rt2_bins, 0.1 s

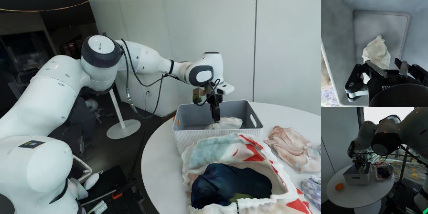R 703 145 111, -1 0 -100, 64 77 -1, 88. Camera 188 -392 556, 36 85 -40, 87 -46 -20

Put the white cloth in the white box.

0 128 128 128 128 129 102 0
